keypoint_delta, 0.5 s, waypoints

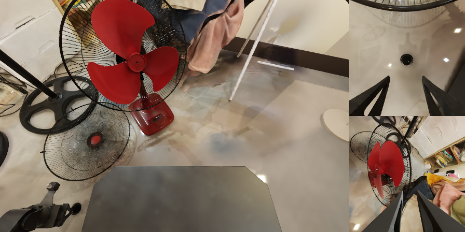R -54 91 495, -65 71 25, -24 -51 82, 30. L -458 660 -71, -1 100 1, 100 1 0, 70. Base. Camera 756, 0 87 50, 100 0 0

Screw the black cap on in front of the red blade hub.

R500498500499501495497497503 L502544501499498497508501496 B500500500
